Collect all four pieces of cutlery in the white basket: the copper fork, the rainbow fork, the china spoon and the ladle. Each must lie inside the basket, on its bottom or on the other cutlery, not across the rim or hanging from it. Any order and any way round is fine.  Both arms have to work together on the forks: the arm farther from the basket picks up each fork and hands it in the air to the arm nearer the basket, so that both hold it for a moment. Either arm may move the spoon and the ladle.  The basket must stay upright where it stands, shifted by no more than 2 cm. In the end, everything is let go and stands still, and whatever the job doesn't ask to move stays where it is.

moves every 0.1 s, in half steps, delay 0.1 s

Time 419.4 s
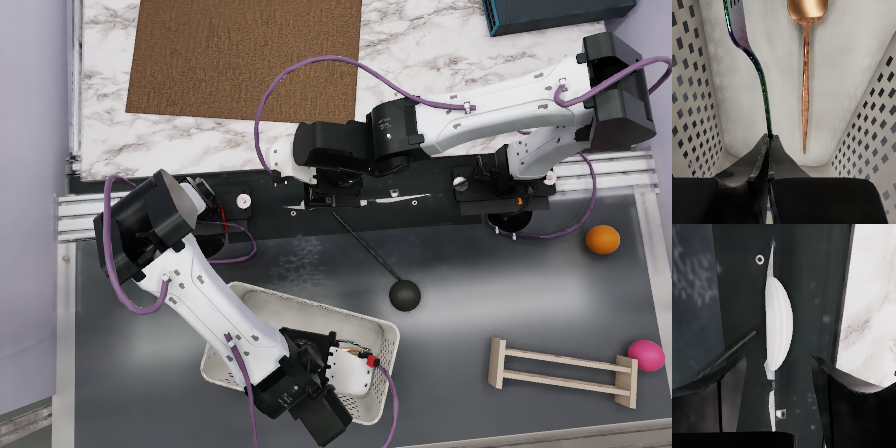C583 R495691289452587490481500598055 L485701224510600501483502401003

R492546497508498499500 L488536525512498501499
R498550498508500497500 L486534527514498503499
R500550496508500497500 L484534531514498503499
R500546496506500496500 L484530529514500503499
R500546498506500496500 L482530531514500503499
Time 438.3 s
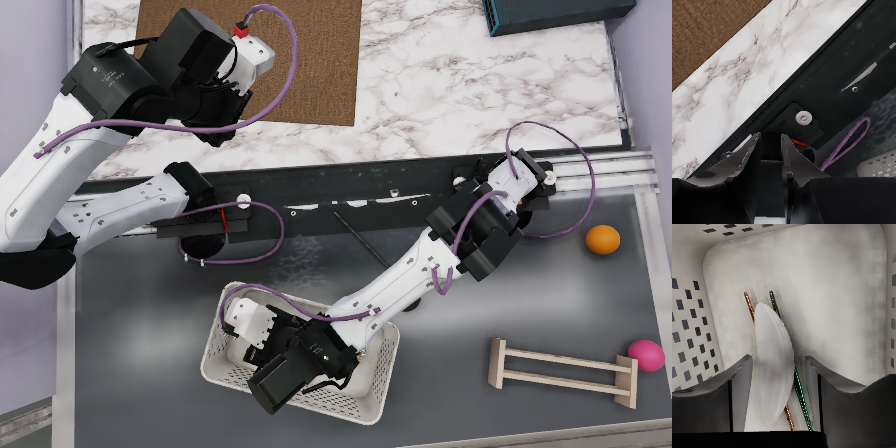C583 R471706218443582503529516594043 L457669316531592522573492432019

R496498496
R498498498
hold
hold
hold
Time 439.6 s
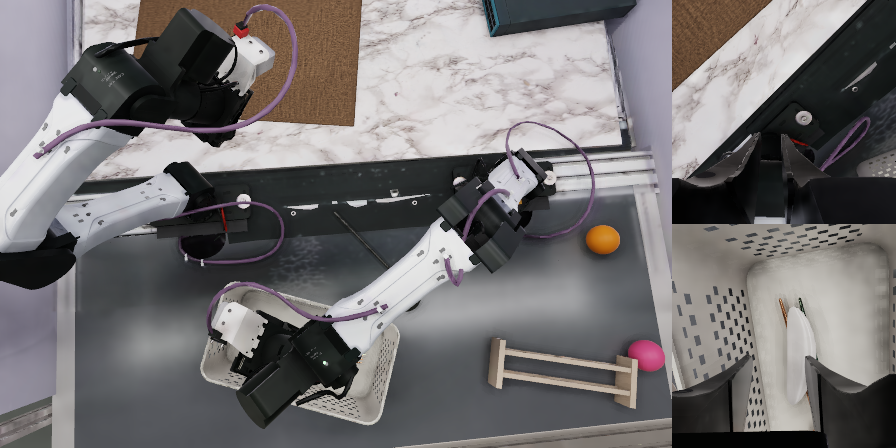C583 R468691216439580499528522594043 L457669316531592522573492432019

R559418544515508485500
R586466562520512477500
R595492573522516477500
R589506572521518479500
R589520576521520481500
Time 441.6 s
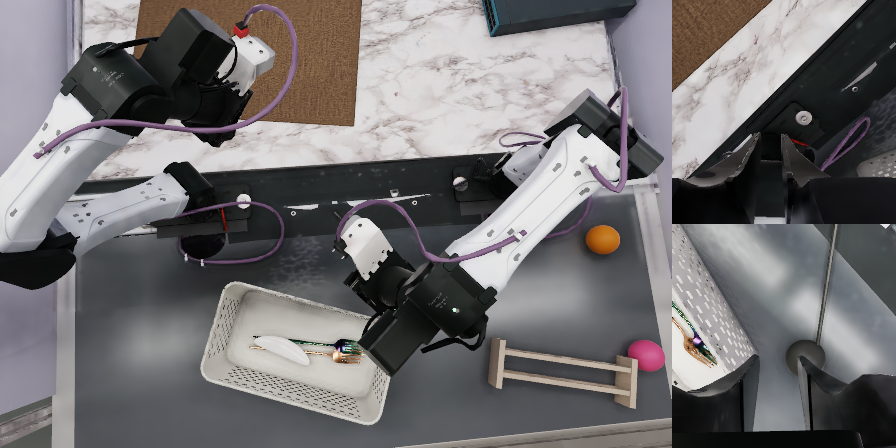C583 R516681247460588525560504580032 L457669316531592522573492432019

R545578547521512491500
R530562536518508495500
R520556529516506497500
R514552527516504497500
R512550529516502495500
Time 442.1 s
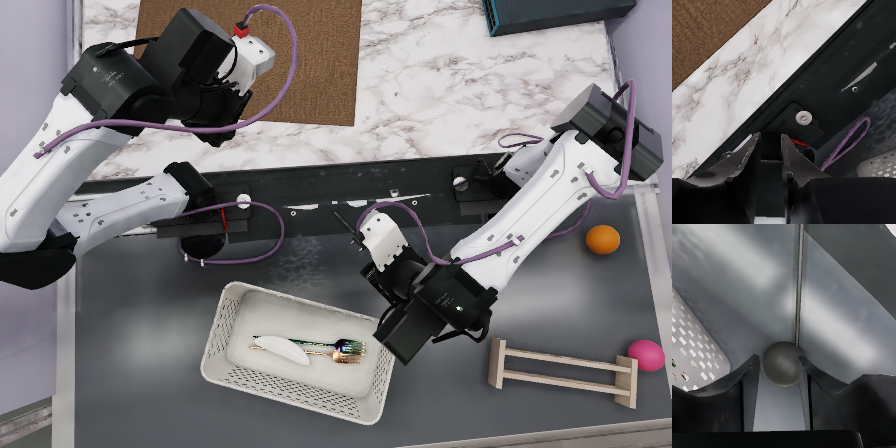C583 R522690250463588529564501577032 L457669316531592522573492432019

R512548529516500495500
R514548529518500495500
R514544531519500493500
R514544531519500493500
R514546531519500493500
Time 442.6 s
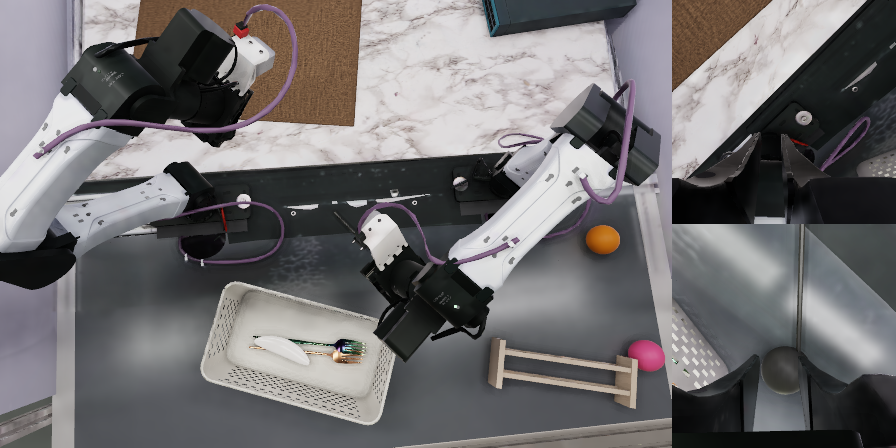C583 R521693249463588528565503576032 L457669316531592522573492432019

R516548531521500493500
R516544533521500491500
R516538531521500491500
R516536533521500491500
R518536535523500492500
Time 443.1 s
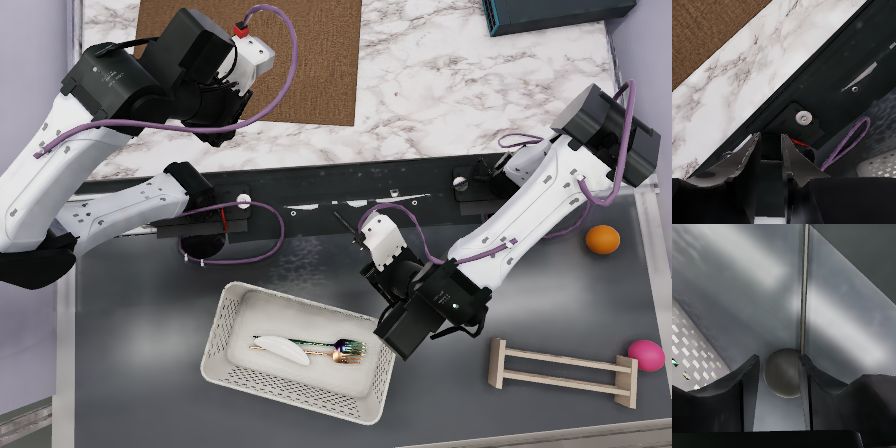C583 R521695249462588527565505576032 L457669316531592522573492432019

R518538535523500490500
R518538535523500490500
R518534531521498489500
R514524525517498493500
R509508517510498497500
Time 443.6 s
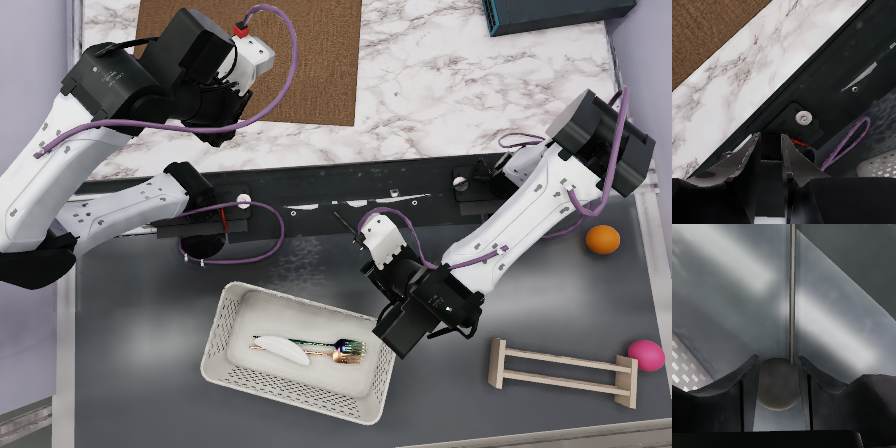C583 R522699252464587533565498576032 L457669316531592522573492432019

R505500508
R502498504
hold
hold
hold
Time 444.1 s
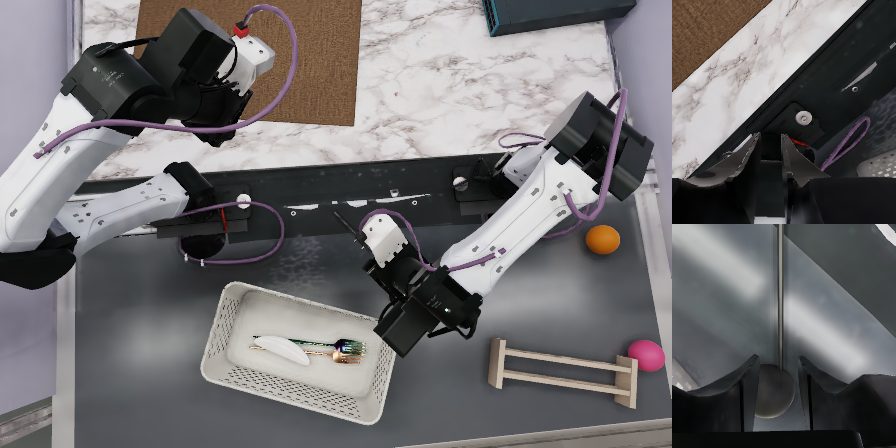C583 R523700254465586536565495576032 L457669316531592522573492432019

hold
R500508498
R500516498498502500500
R502530500
R498538496
R495538492
R491534487
R489528487494502504500
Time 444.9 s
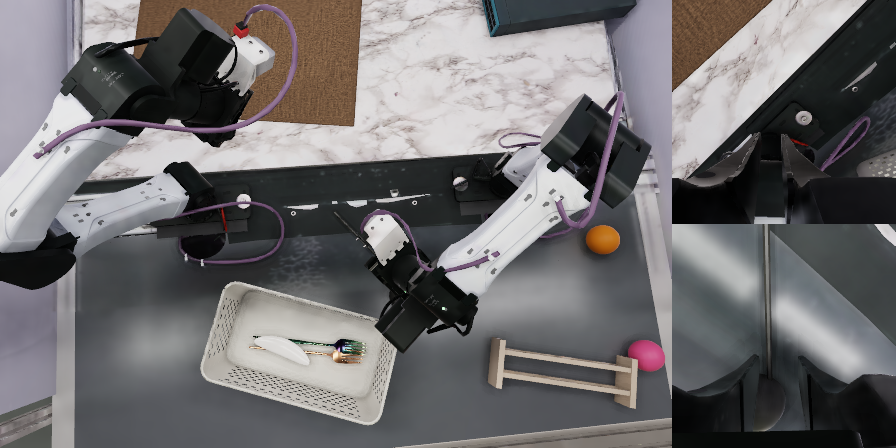C583 R525705255466586538565492576032 L457669316531592522573492432019

R491522487494502504500
R491522489496502502500
R491522489496502502500
R493522489
R493520491494502502500
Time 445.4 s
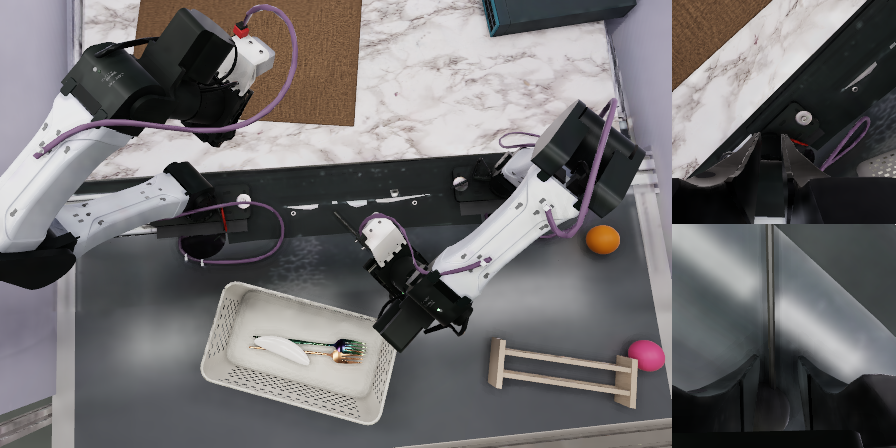C583 R525709255466586538565492576032 L457669316531592522573492432019

R493518491494502504500
R493514491494502504500
R495512492494502504500
R494512494
R494512494
R494512494
R494512494
R494512494
R494512494
R494512494496502502468
R494512494496502502468
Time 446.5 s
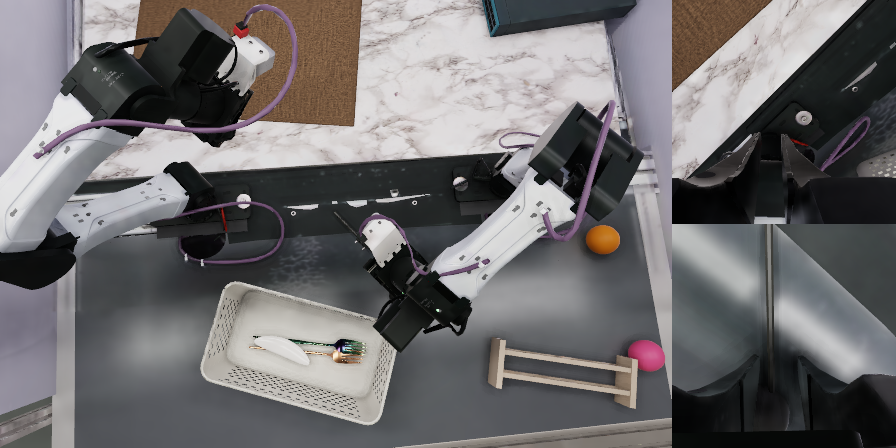C583 R524710255466586537565493576025 L457669316531592522573492432019

R498512496496502500481
R502512498498502498495
R502512500498502498495
R502512500498502498495
R502512500
R502512500
R504512500
R504512500
R504512500
R504512502
R504512502
R504512502
R504506500
R504500500
R504476500
R502452498
R500412498
R498374496
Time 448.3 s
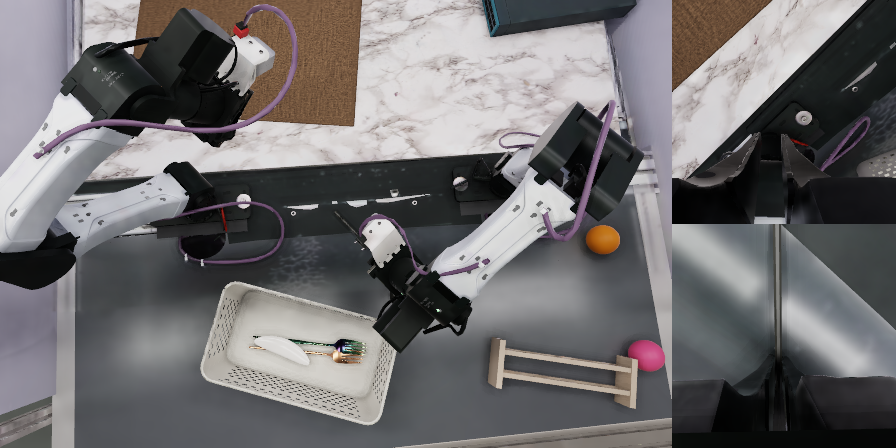C583 R524709255466586538565492576005 L457669316531592522573492432019

R485342481492498503495
R484334477490496503495
R476352466492488499495
R471374458494482498495
R464406447496476496495
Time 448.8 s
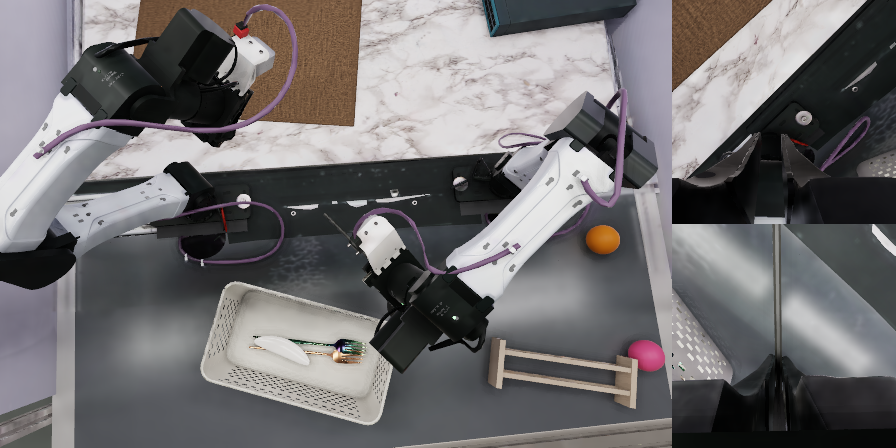C583 R519685249462586533563498577005 L457669316531592522573492432019

R458438439498474496495
R460460439498474494495
R456468435496474496495
R453466427492474499495
R449466424490474501495
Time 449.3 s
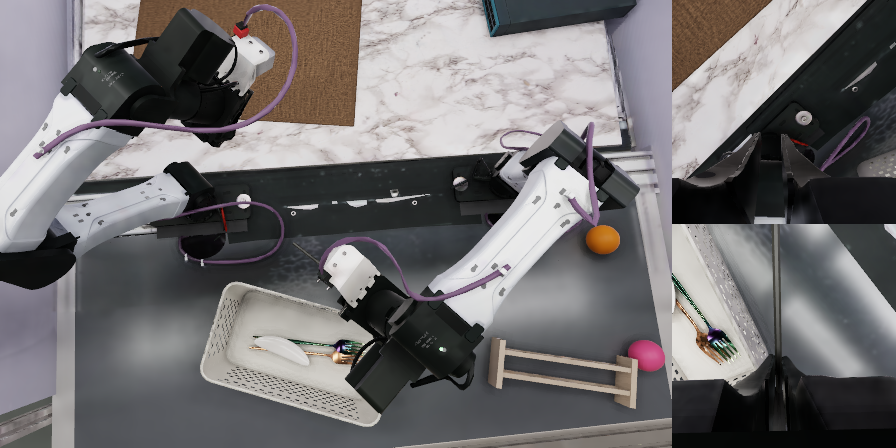C583 R510677238458586528553498585005 L457669316531592522573492432019

R447472422490474503495
R445478420490472503495
R446480418490472503495
R444492418488472503495
R446504418488474503495
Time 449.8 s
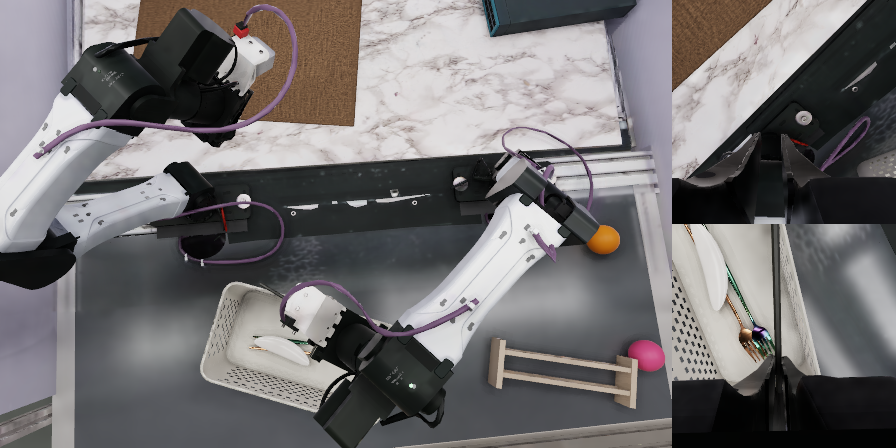C583 R499676226454586521541499591005 L457669316531592522573492432019

R459504433488478503495
R464520441486482505495
R469534450484484505495
R475524458483488507495
R480544467486492505495
